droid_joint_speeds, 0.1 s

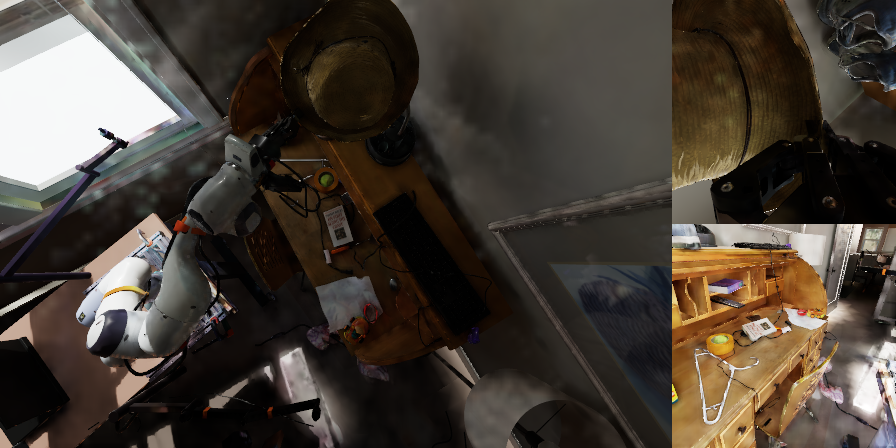R joints -81 53 99 -94 -59 164 -41, 768 -86 687, 94 26 -20, -32 61 -72, 5. Camera 595 -426 1302, 10 12 -99, 74 -67 0

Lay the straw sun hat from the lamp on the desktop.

[-0.18, 0.16, 0.31, 0.05, 0.15, -0.29, -0.29, 0.99]
